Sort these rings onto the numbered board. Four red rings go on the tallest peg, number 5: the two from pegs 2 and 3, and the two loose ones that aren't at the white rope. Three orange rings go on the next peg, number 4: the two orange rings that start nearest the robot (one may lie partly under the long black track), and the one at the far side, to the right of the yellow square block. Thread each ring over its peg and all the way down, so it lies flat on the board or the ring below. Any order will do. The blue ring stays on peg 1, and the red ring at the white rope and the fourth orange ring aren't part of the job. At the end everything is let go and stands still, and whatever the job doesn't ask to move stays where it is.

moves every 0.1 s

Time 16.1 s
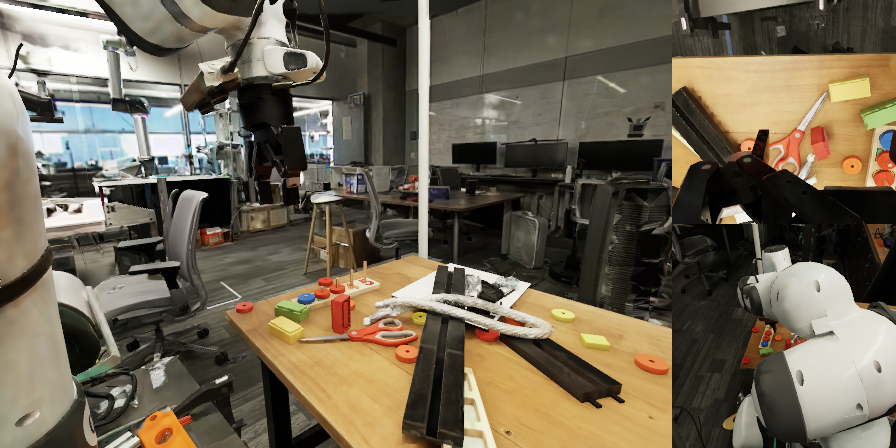C512 R479523371506600493443509581083e413422278

R503506509500500500473
R507512518501500501473
R511520530501501501475
R514525538501501501484
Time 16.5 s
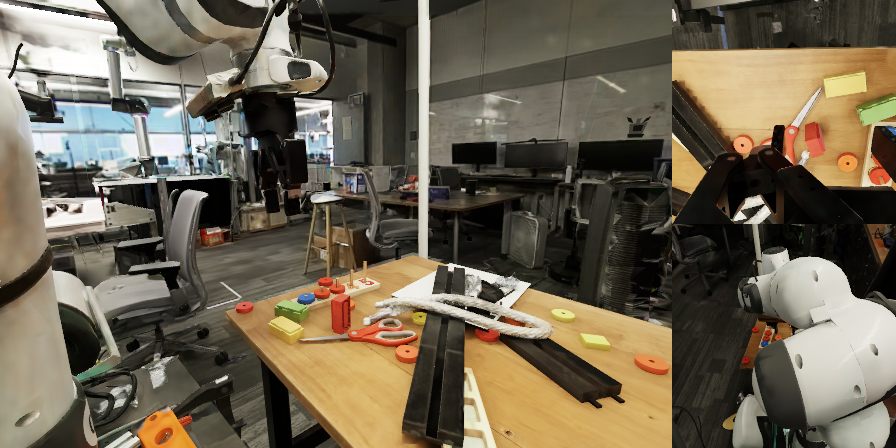C512 R481526375506600495442508581059e416421281

R517527543501502502493
R514521534
R516521535
R518521536
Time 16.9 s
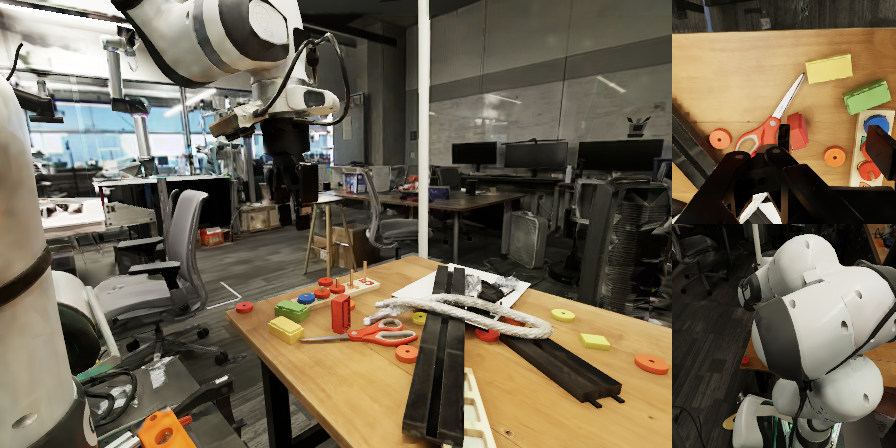C512 R483533384503600496442505582055e426417293

R519524541500502500500
R516520534
R516522535
R518523537501502501500
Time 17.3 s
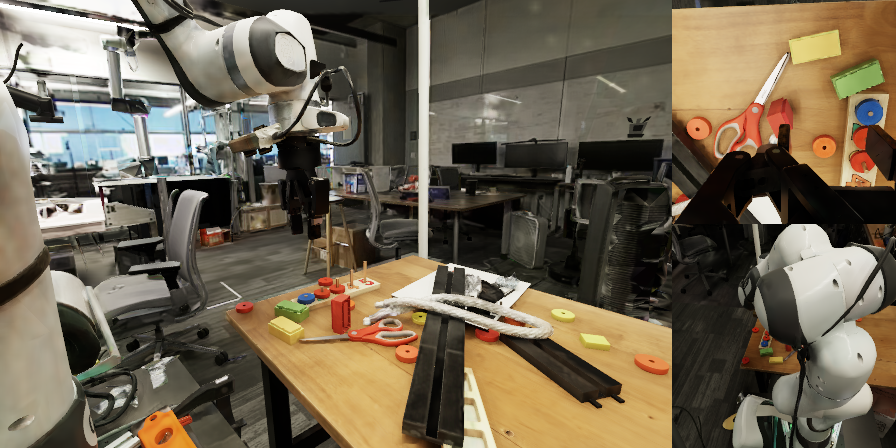C512 R487539394502600496443504582055e436416303

R519525541
R516520534
R516522535501502501500
R517523538
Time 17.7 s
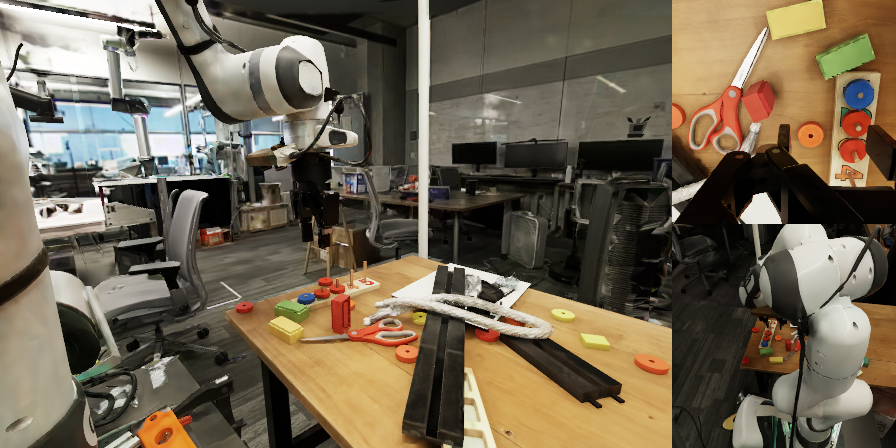C512 R491545403501600497443503582055e446418313

R518525541
R515521535501502500500
R515524536
R515525535502502501500
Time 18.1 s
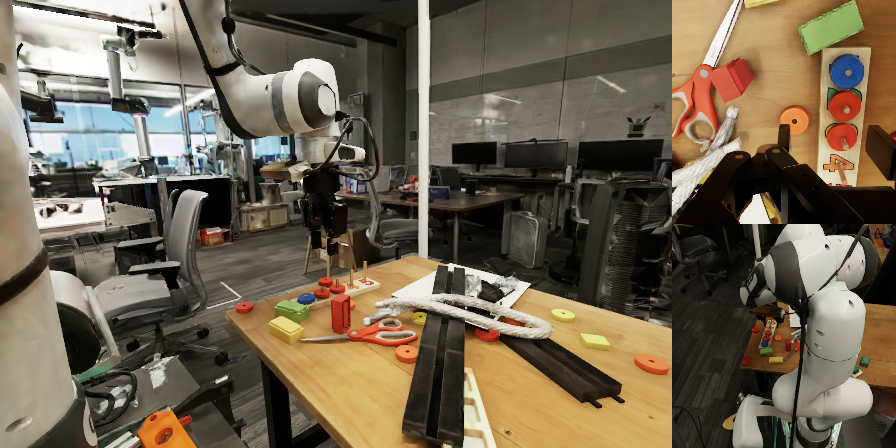C512 R494552413500600498444502583055e455421322

R515524535
R513520529
R512519525
R511516521
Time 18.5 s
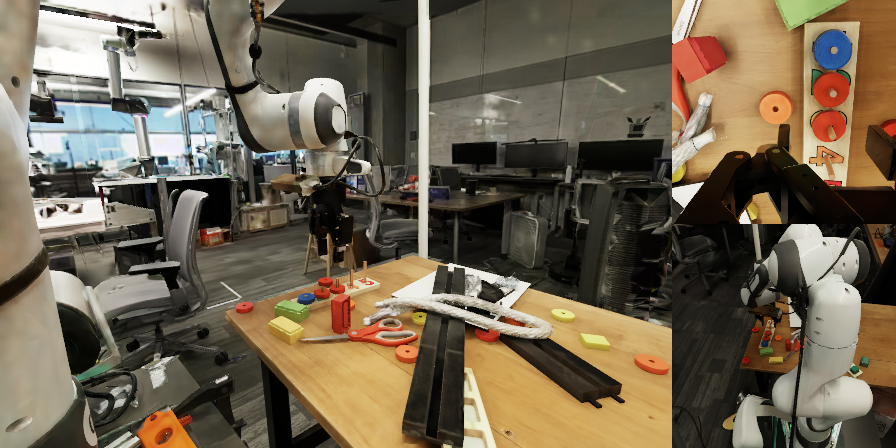C512 R496558420499600499444500583055e463426328

R510514518
R509513516
R508511513
R507508511501501499500
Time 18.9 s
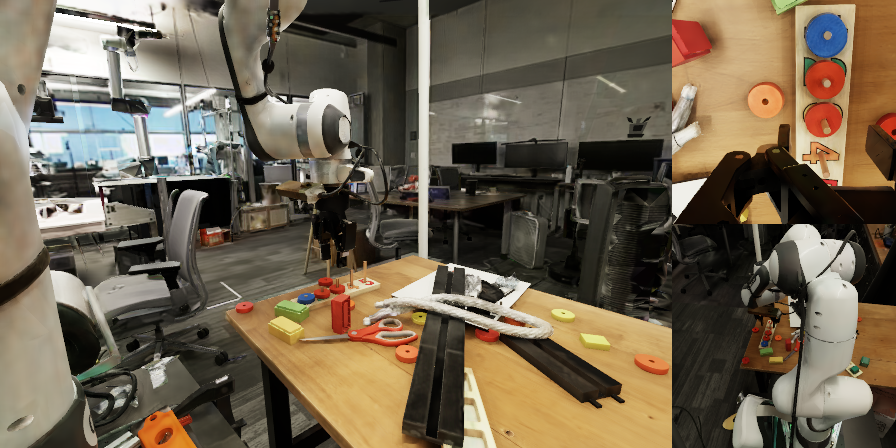C512 R498561424498600499444499583055e466428332

R506507508
R506507507
R506508506
R506509506
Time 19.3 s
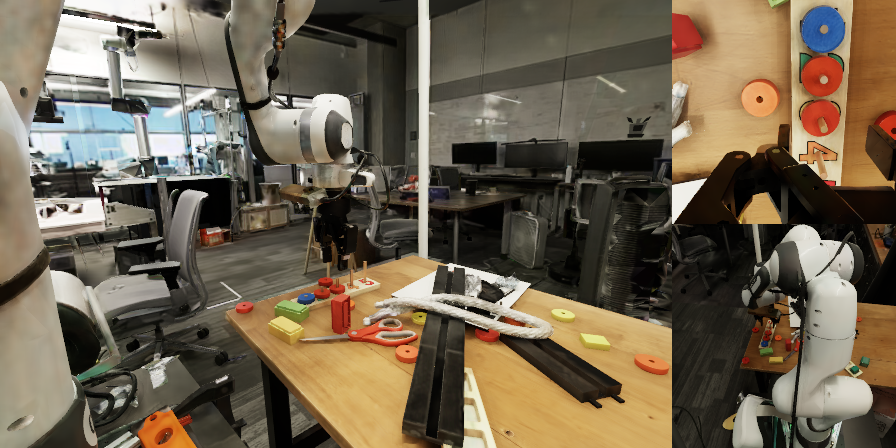C512 R498564425497600500445499583055e468430334

R505507505
R505504504
R505502503
R505500503500501497500
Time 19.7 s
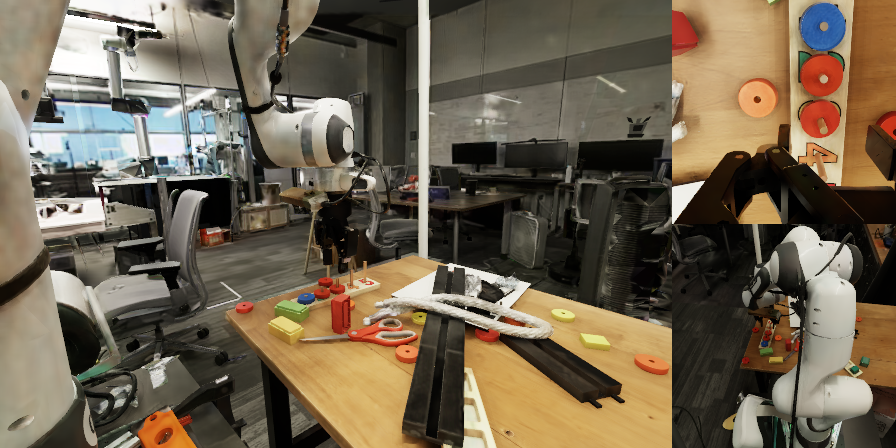C512 R499565426497600500444498583055e469431335

R504500503500501497500
R504500502
R503500502
R502500501
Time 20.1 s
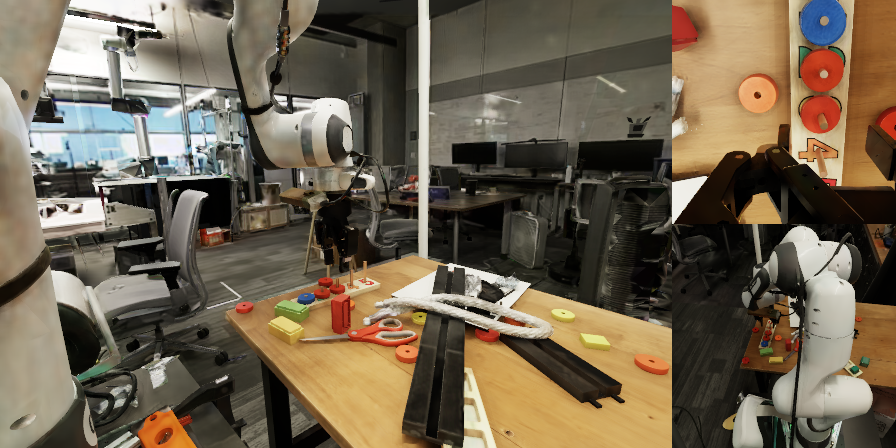C512 R499565426499600500445500583055e468431335

hold
hold
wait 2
R500507501
R501514503500498500500
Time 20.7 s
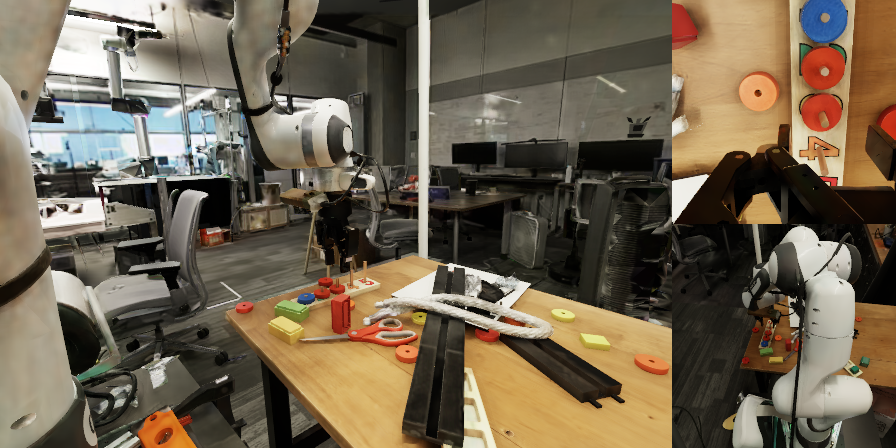C512 R500565426500600500445500584055e468431335

R501519504
R501521505500497501500
R501519505
R502517505
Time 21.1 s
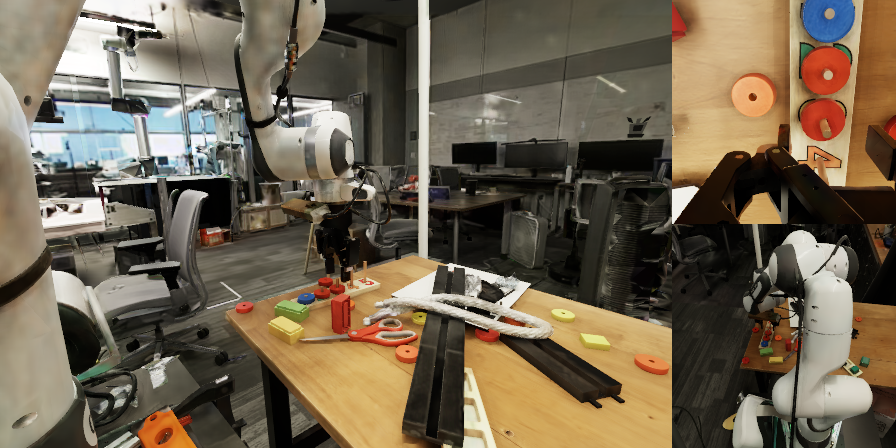C512 R500571427500600500443500582055e471434338

R502510504
R501508502
R500507501
R500506500
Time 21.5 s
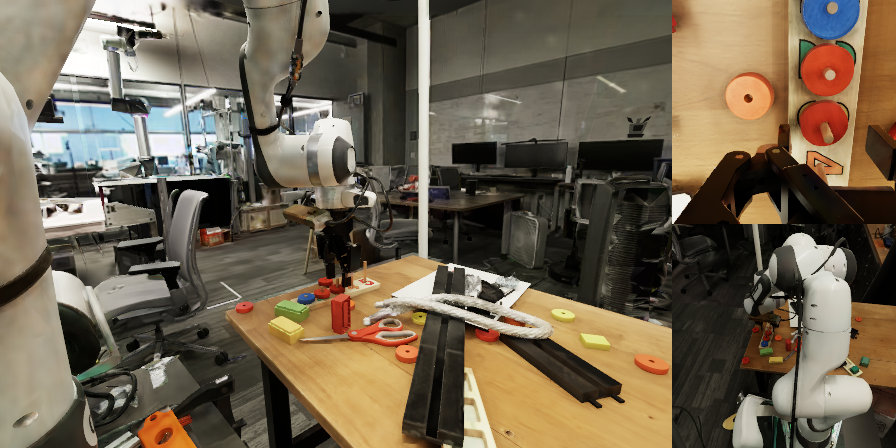C512 R500574428499600500443500582055e472436340

R500507499
R499507498
R499506498
R498505497
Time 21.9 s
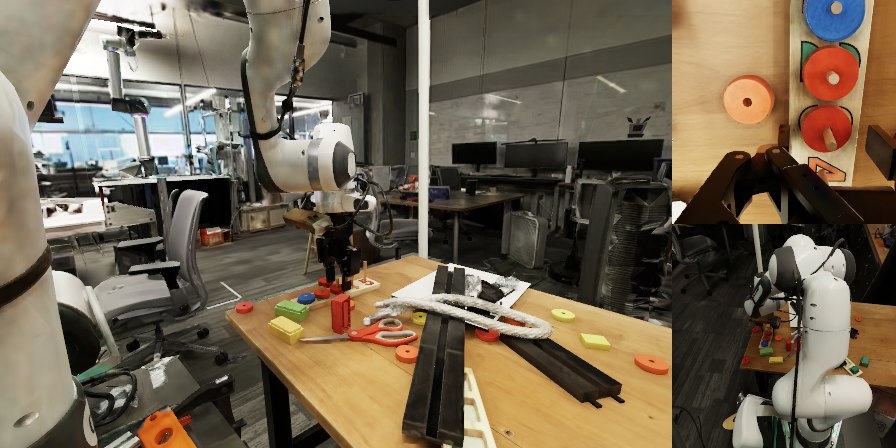C512 R500576428499600500443500582055e473437341

R499503497
R499501497
R499500497
R499500498
R499500498
R499500497
R499500497
R499500497
R499499498
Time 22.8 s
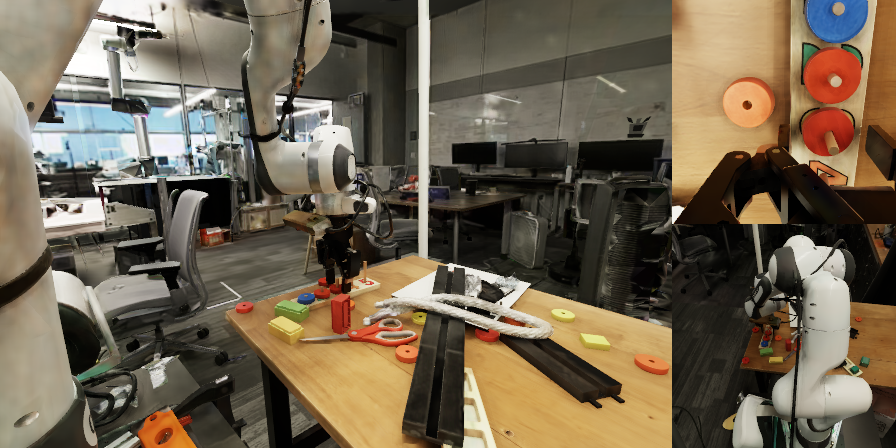C512 R500577427499600500443499582055e473437341

R499499498
R499499498
R499498499
R500498499
R500498499
R500498499
R500498499
R500498499
R500498499
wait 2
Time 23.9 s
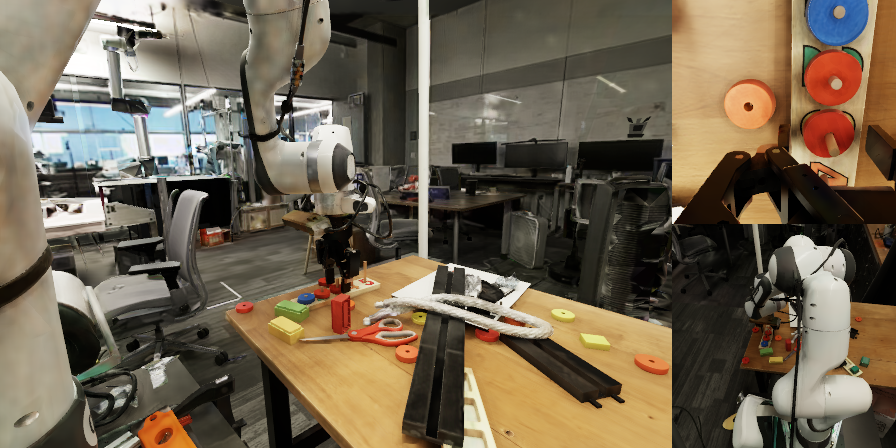C512 R500577427499600500443499582055e473437341

hold
hold
hold
R500500500500500500460
R500500500500500500460
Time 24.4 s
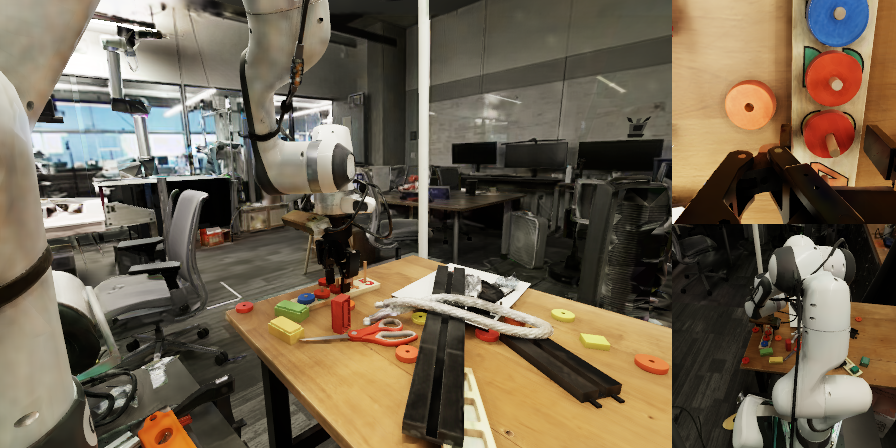C512 R500577427499600500443499582048e473437341

R500500500500500500460
R500500500500500500460
R500500499500500500464
R499499498500500500464
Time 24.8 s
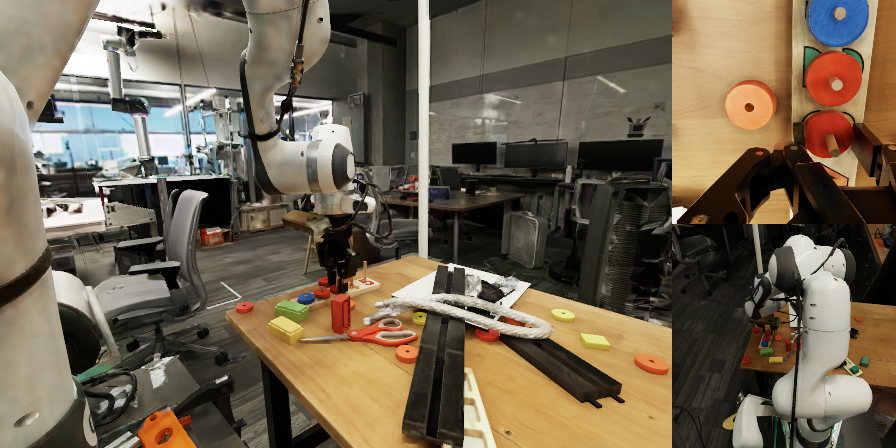C512 R500577427499600500443500582036e472437340

R498498498500500500464
R498496497
R497494498
R497491498
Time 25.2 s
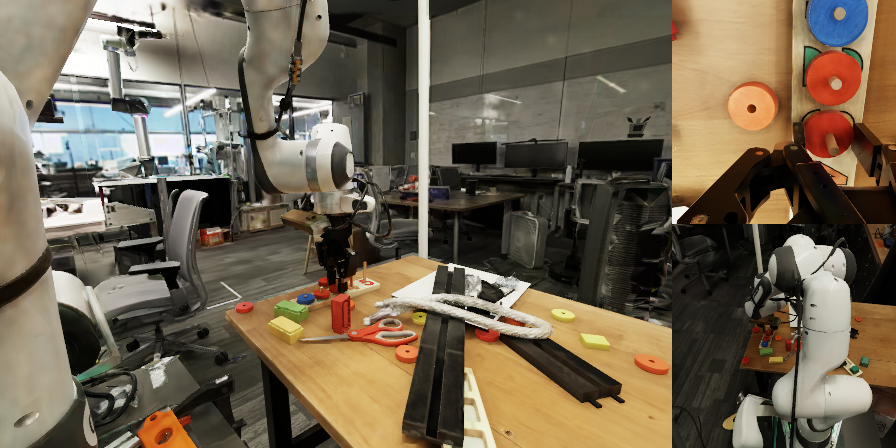C512 R499576426500600500442500582036e472436340

R497488499
R497485499
R497482499
R496480498
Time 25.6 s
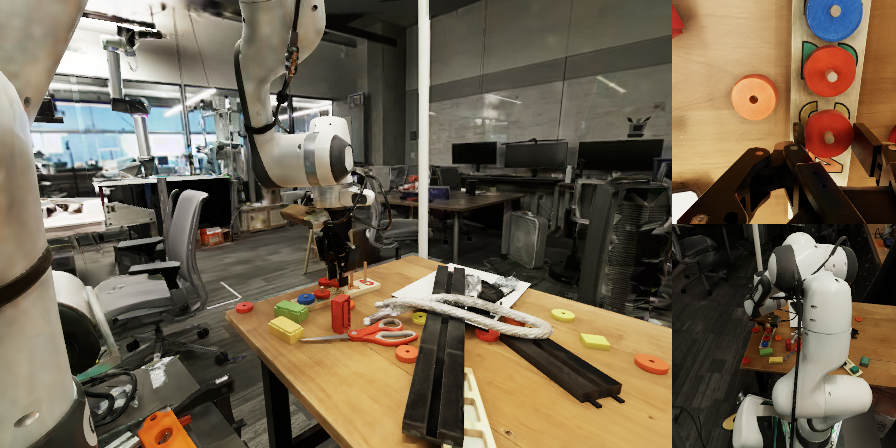C512 R500573427501600501442500582036e470434338

R495476497
R495473497
R501469501499501503490
R508467505499500503490
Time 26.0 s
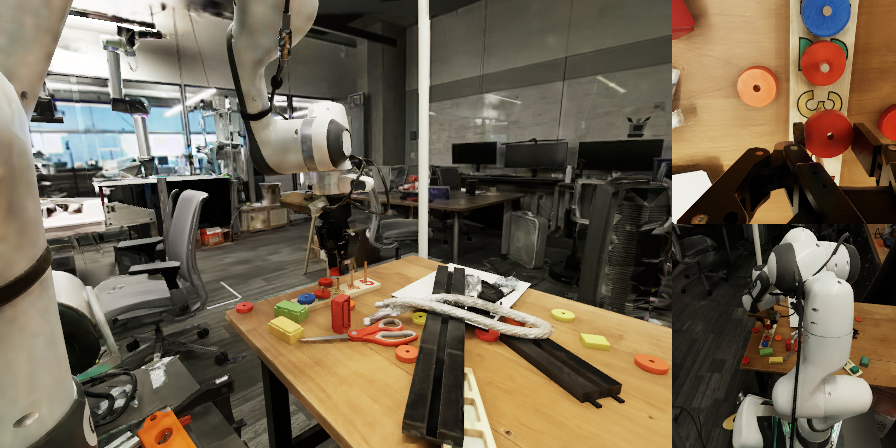C512 R501565427503600501443500582036e468431336

R519474513499499503490
R526482519499499504490
R526490522499498505490
R524499523499498505490
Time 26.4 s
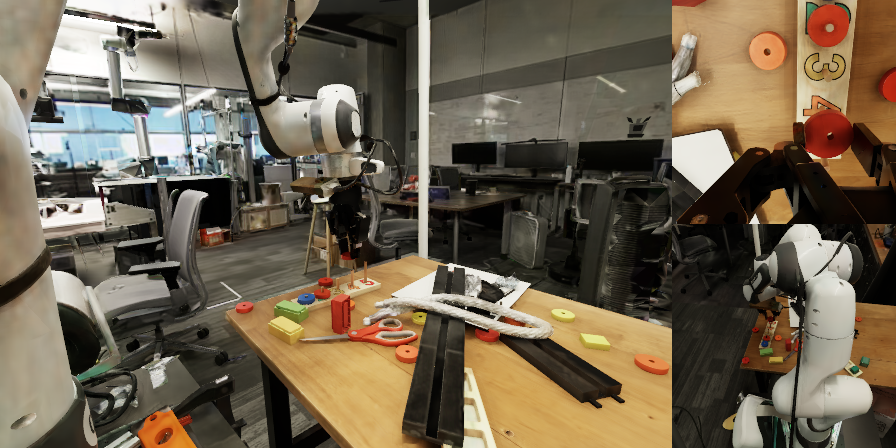C512 R508558430504600501444501583036e468431335

R520506523499498506490
R517509521499498506490
R514510519499498505490
R511509516499498505490
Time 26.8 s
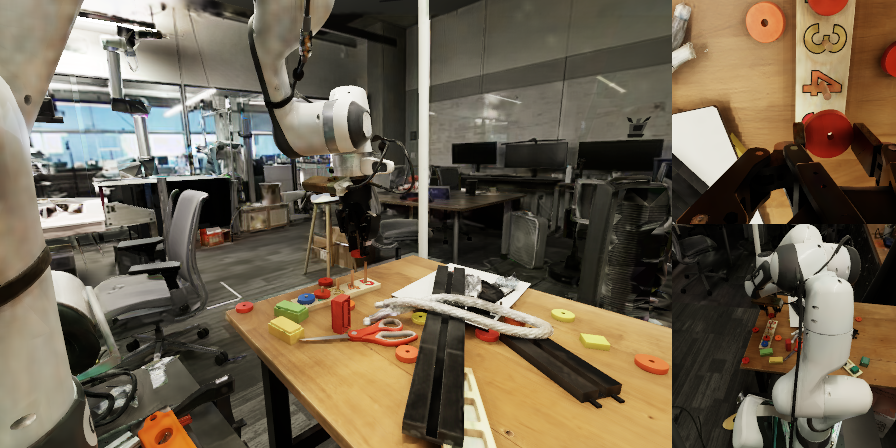C512 R513558434503600501444501583036e471434337

R509509514499498505490
R508509512499498504490
R508510511499498504490
R507509510499498504490
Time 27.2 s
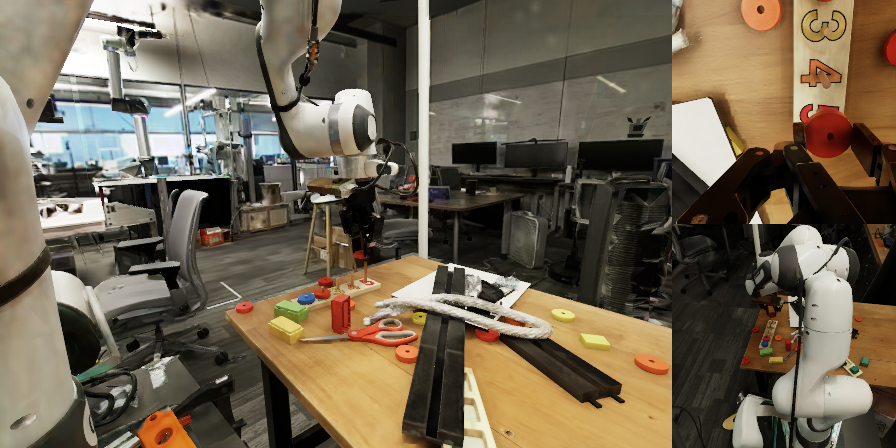C512 R515560436503600502444500583036e473436339

R505509509499498504490
R503509507498498504490
R502509506498497504490
R502509506499497504490
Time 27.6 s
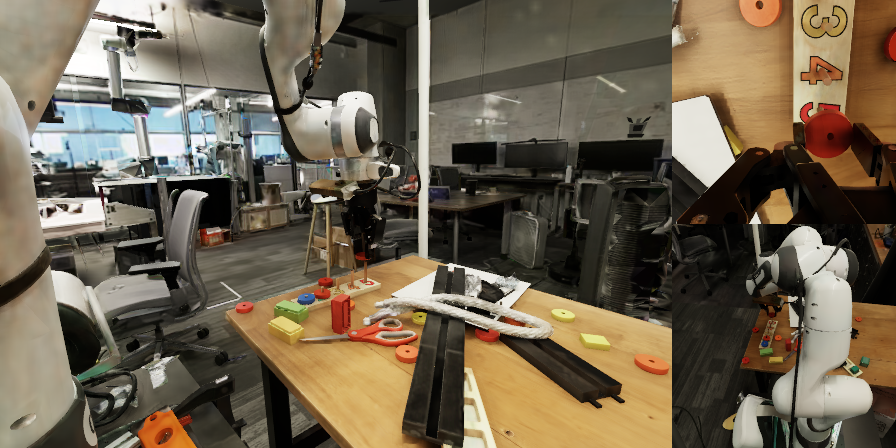C512 R515561436502600501444500583036e474437340

R502507506499497503490
R502506506499498503490
R502505506499498503490
R502505506499498503490
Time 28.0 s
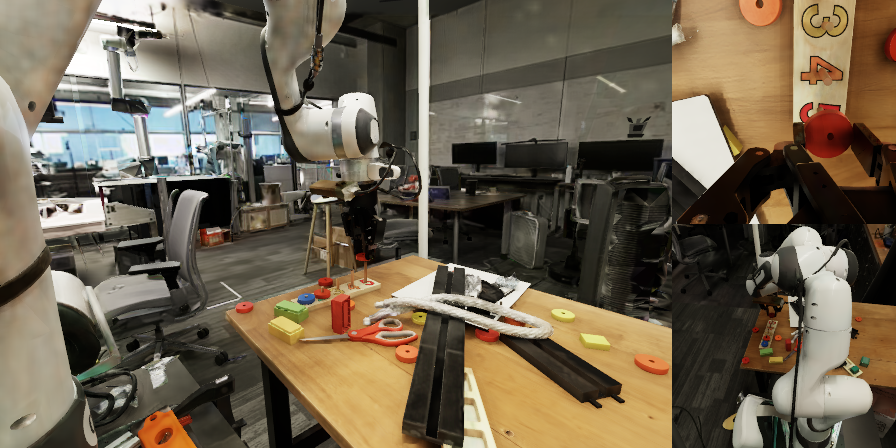C512 R516561437502600501444500583036e474437340

R501505505499498503490
R500504504
R499503503
R498501502
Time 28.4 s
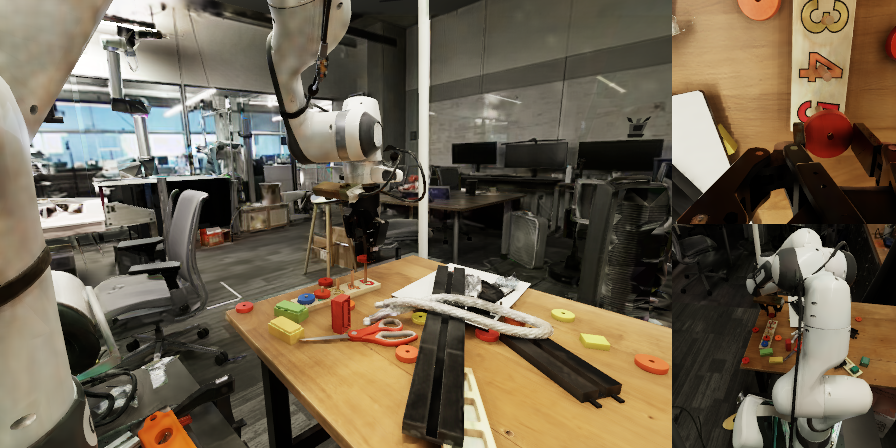C512 R516563438500600500442500582036e476439341

R498499500
R498498499
R498498499
R498498499
R498498499
R498498499
R499498498
R499498498
R500498498
R500498498
R500498498
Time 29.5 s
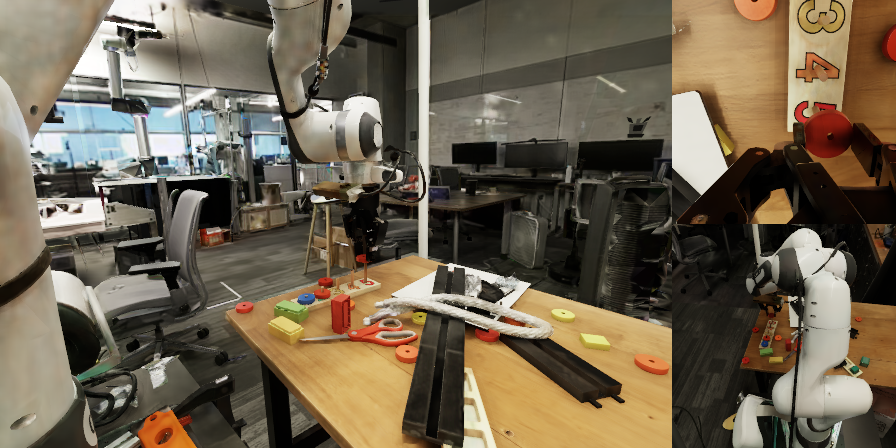C512 R516563438499600500442499582036e476439342

R500499498
hold
R499500498
R499501498
R499501498
hold
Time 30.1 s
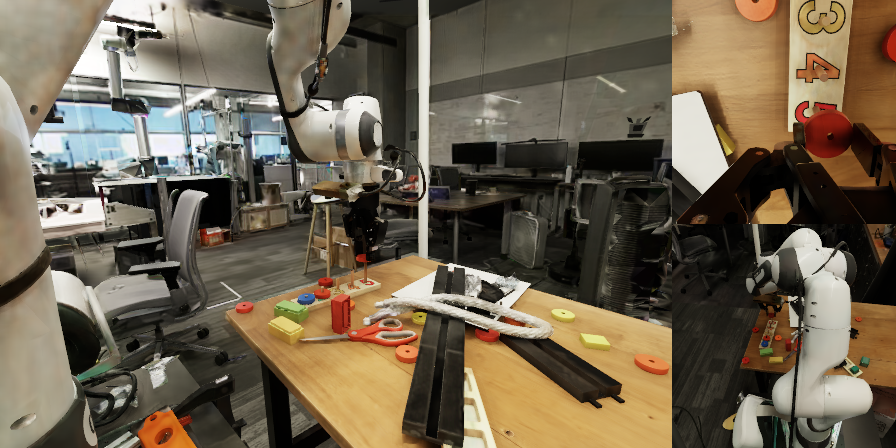C512 R516562438499600500442500582036e476439341

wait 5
R502501501
R503503502
R504504502
R504504503
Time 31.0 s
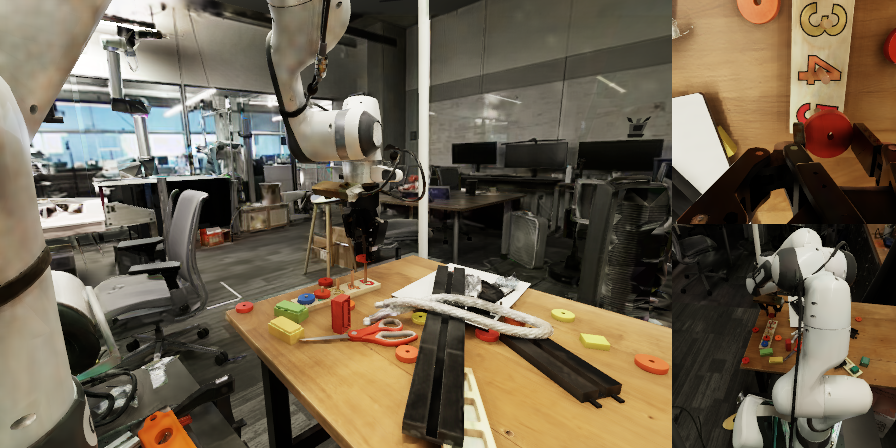C512 R516562437499600500442500582036e476439341

R504504503
R503504504
R503504504
R503504504
R503504504
R502504504
R502503505
R502502505
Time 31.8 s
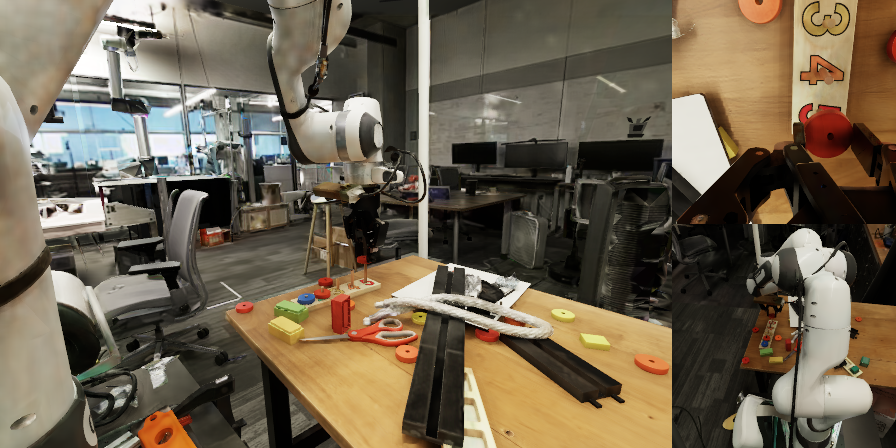C512 R516563437499600500443500582036e476439341

R502501504
R502500503
R501500502
hold
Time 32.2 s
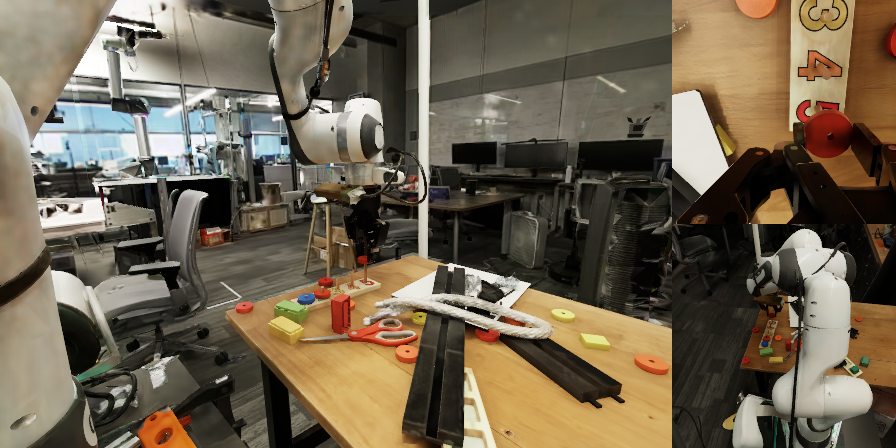C512 R517564438499600500443499582036e476440342

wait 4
R500501500
R500502500
R500503500
R500505500
R501506500
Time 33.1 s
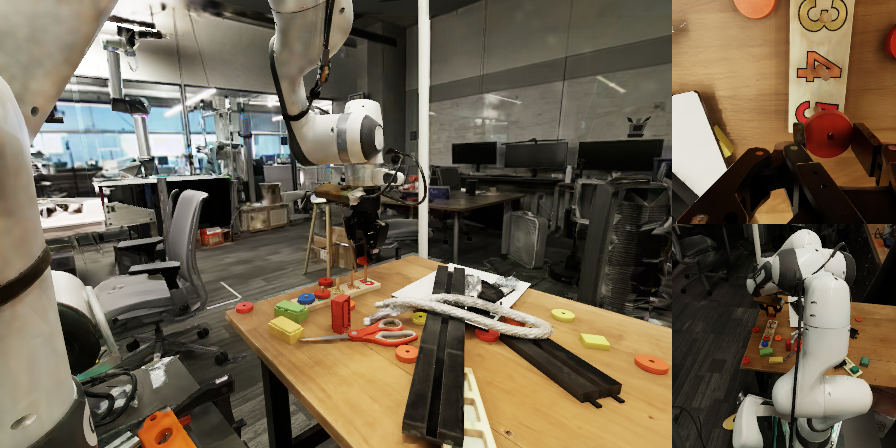C512 R516564438499600500443499582036e476440342

R501508500
R502509500
R502509500
R502509500
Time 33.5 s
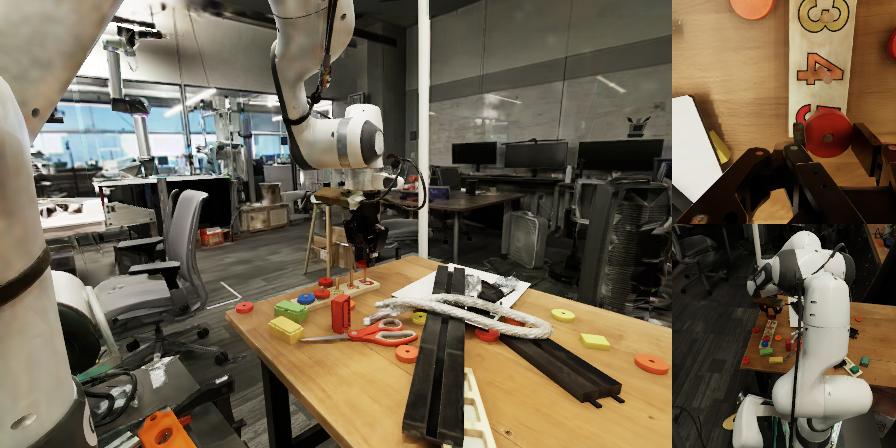C512 R516567438498600500443499582036e477441343

R502510501
R503509501
R503509500
R503510500
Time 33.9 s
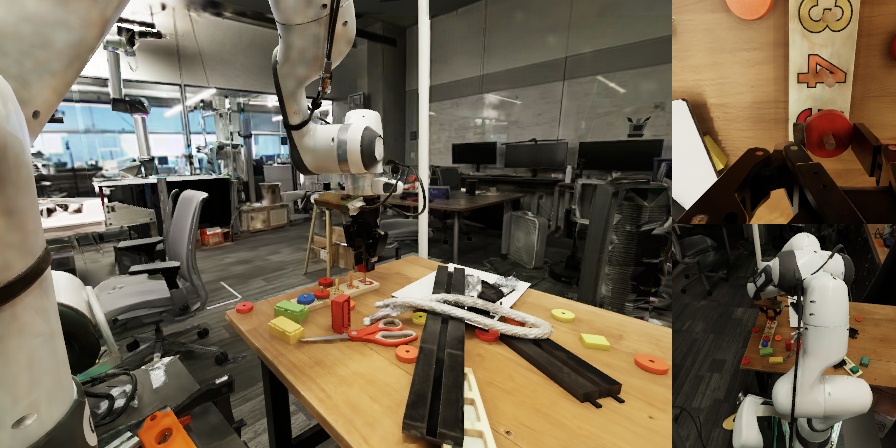C512 R516569439498600500442498582036e478442344

R503509500
R503509500
R503509500
R504509500
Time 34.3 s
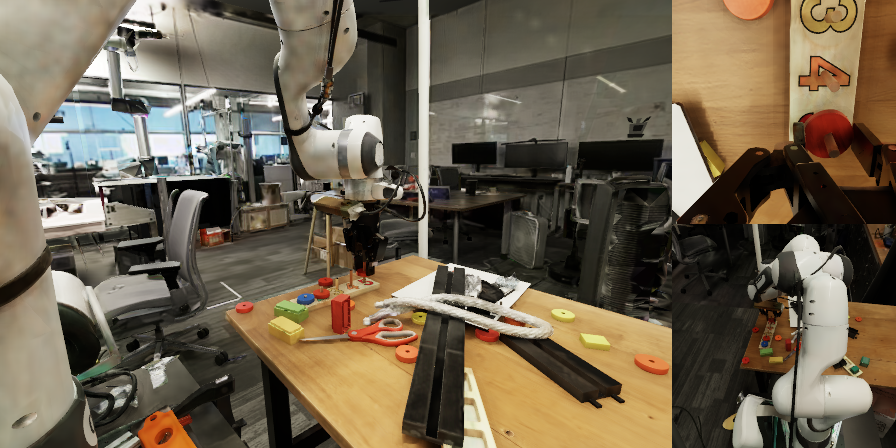C512 R516572439498600500442498582036e478444345

R504509500
R504510500
R503509500
R503509500
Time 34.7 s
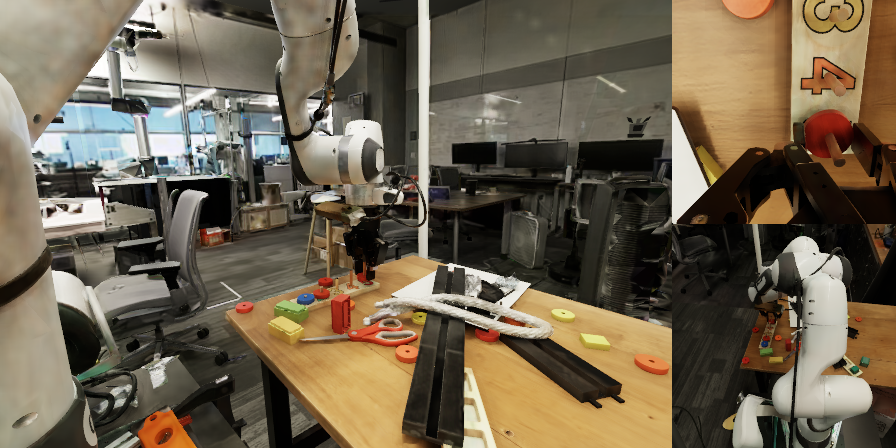C512 R516575438498600500442498581036e479445346

R503509500
R503507500
R503506500
R503504500
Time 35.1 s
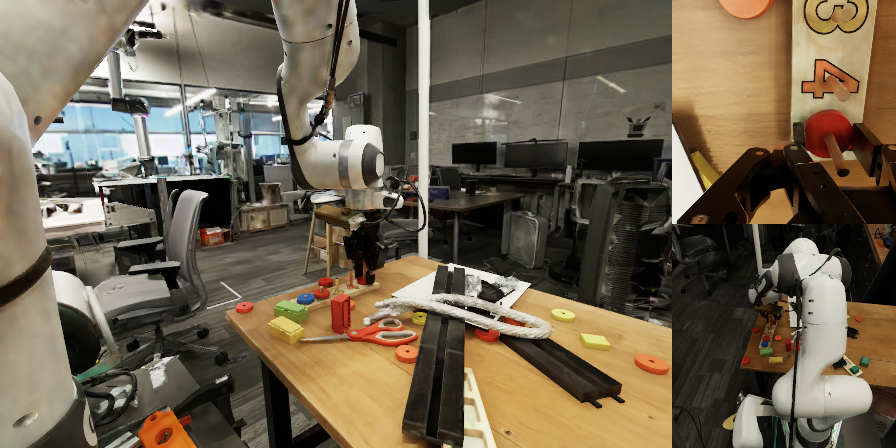C512 R516577438498600500442498581036e479446346

R503502500
R503501500
R503501500
R502501500
